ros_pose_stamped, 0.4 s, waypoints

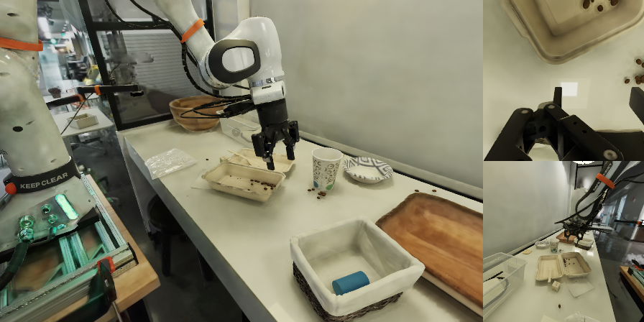R 474 -320 132, 2 -23 -97, 100 -7 4, 72. Camera 34 -681 430, 57 68 -45, 75 -66 -5
pose: {position: {x: 0.4739, y: -0.3205, z: 0.1317}, orientation: {x: 0.727, y: 0.677, z: -0.070, w: 0.091}}
gripper: {position: 0.0724}

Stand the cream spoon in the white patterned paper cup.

pose: {position: {x: 0.5189, y: -0.1673, z: 0.1326}, orientation: {x: 0.654, y: 0.733, z: -0.113, w: 0.148}}
gripper: {position: 0.0722}
